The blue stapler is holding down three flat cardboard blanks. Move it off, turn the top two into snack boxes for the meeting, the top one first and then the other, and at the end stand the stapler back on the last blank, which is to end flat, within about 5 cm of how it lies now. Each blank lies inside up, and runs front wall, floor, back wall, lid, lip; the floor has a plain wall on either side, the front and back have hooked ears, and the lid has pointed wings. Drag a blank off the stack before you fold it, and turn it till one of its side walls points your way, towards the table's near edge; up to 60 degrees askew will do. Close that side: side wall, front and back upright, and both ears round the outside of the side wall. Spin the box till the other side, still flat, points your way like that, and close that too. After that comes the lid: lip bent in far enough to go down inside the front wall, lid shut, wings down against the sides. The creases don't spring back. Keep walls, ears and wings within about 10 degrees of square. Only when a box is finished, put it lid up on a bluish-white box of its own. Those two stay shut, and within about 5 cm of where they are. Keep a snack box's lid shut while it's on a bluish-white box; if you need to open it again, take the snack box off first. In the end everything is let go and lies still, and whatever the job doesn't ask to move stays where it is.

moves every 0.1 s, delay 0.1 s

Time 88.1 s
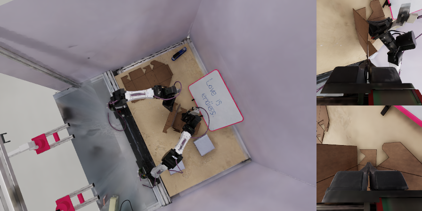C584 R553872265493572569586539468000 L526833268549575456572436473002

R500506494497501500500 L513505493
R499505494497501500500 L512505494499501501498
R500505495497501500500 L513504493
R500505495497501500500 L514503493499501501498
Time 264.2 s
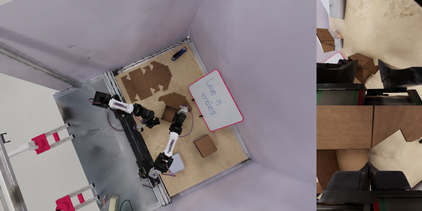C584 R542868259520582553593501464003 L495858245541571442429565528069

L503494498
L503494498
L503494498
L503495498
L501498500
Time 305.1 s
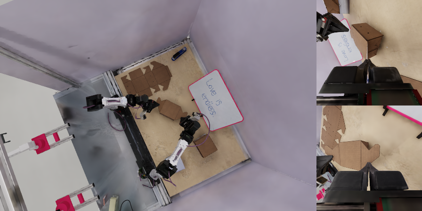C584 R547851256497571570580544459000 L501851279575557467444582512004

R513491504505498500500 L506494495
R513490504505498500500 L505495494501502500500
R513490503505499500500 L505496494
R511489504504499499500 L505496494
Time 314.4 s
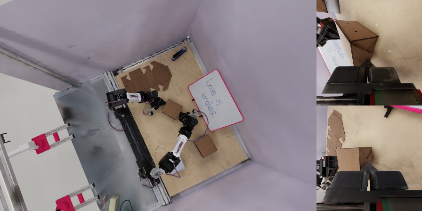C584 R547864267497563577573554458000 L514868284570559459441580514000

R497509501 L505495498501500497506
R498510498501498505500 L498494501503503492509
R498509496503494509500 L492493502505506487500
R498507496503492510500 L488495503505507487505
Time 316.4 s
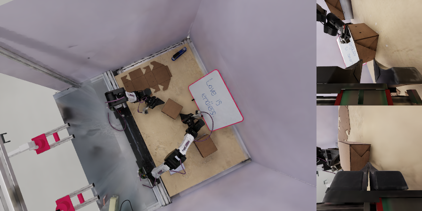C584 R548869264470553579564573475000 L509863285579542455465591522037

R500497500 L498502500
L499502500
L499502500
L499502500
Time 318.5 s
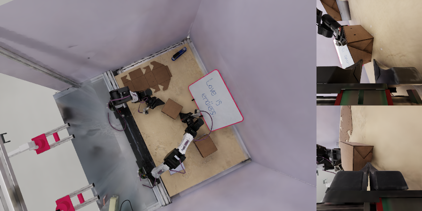C584 R546869266469552580564573477000 L510867283577543453462590520037

R500506501 L517486498501499497508
R500505501 L515485499501499497508
R500505501 L515485498500499496516
R499505500 L515485497500499496511
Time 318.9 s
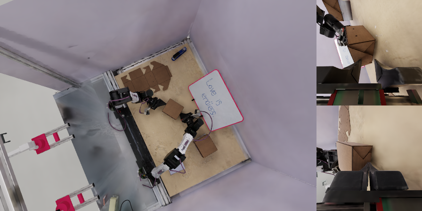C584 R547870266471553580564573476000 L512866283578542453463591520044

R499505499 L516485496500499495519
R499505499 L517484495500500494512
R499504498 L520482493499500491519
R499504498 L522481492498500489511
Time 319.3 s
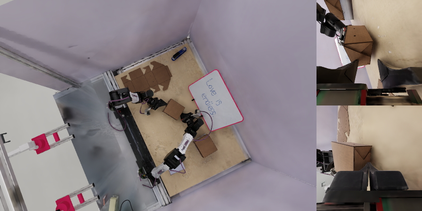C584 R547870267472553580565572475000 L513865282578541453463591518066

R499504498 L525483490496500486516
R500503498 L527486490494500484509
R500502497 L524485491494500486510
R500500497501498502500 L520482491495500489500
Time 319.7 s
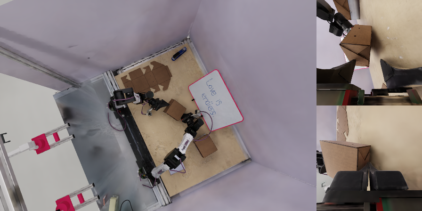C584 R548872266473554580565572473000 L518861280582530452473595514085

R499499498501498502500 L514478491497501493500
R500498497501498502500 L511477494498501494500
R501498497501498502500 L510477497500500495500
R501498497501498502500 L509477497500500495500
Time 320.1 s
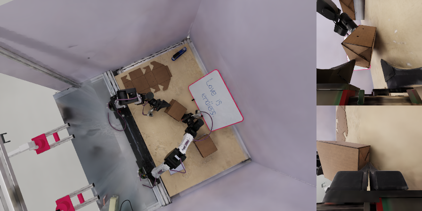C584 R548872266473554580565572473000 L520859279583526451476597511088

R501498497501498502500 L509479497500500496500
R501498497501498502500 L508481498500500497500
R501498497501498502500 L508482498
R500498497501498502500 L508483498
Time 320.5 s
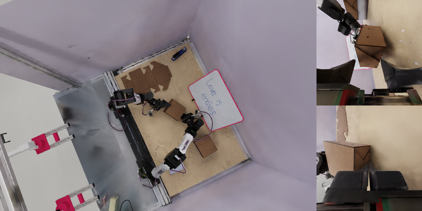C584 R548872266473554580564572473000 L520855279584524451478597510088

R500498498 L509486497501500497500
R502498499 L509490497501501497500
R503498499 L508492497
R502499500 L509490498501500497500
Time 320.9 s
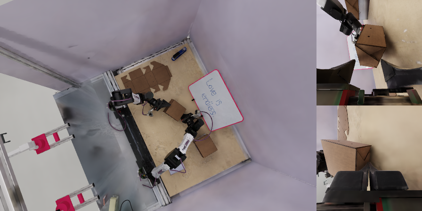C584 R547871266470553579563573475000 L520854279584524451478597510088

L508490497501501496500
L507491498501500497500
L505494499
L503496500
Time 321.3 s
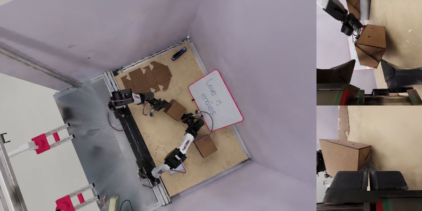C584 R548871266470552580563573476000 L522852278584523450479597511088

L502497501
L501498502
L501498502
L500498501
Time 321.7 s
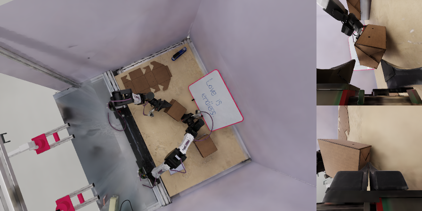C584 R548871266470552580564573476000 L522852278584523451480597511088

hold
hold
hold
hold
hold
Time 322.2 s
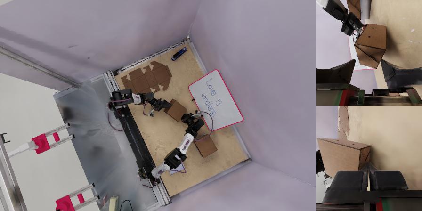C584 R548871266470552580564573476000 L523851278584523451480597511088

hold
hold
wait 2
L500504499501501502500
L500507499503503505500
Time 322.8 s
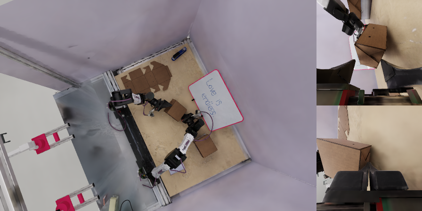C584 R548871265470553580563573475000 L523851278584522451481597511088

L500510499505504507500
L501512498506505509500
R501499500 L500515495506506510500
L499519494506506511500
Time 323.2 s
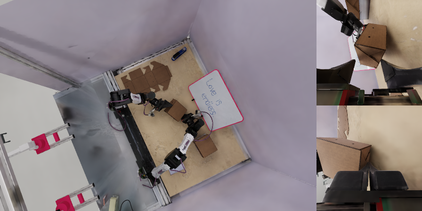C584 R548872265470553579563573475000 L524851278583526451478596514088

L499520493505505511500
L500519492504505509500
R501499500 L500515493503504507500
L501512495503503505500
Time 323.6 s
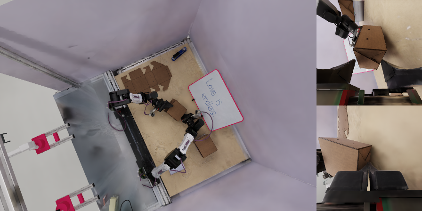C584 R548872265470553579564573475000 L524854277579534449471594518088

L500511497502502504500
L500510498502502503500
L499510498502501503500
L499509498502501503500
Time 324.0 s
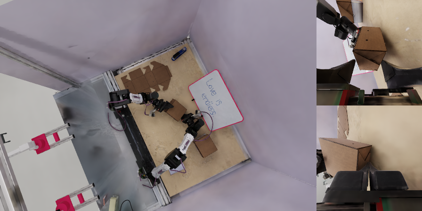C584 R548872265470553579564573475000 L525854277578535449470593519088

L499509499501501503500
L499509499501502503500
L499508499
L499507498
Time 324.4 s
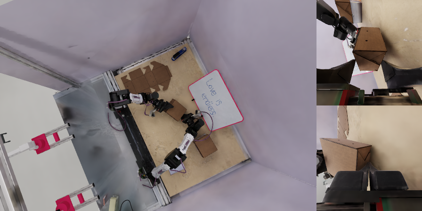C584 R548872265470553579564573475000 L525855277578537449470593520088

L499507498
L499506499500501501477
L499503499499501501477
L500500498499501500484
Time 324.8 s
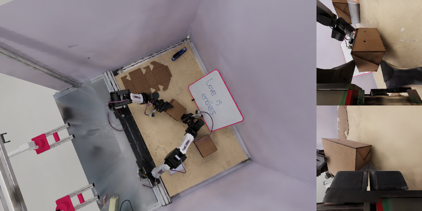C584 R548872265470553579563573475000 L525857276577539449468592522079

L500499499499500500491
L500499498499500500491
L500499499499500500491
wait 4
R503489493499499498500 L498493502
R505479486498499496500 L496487504
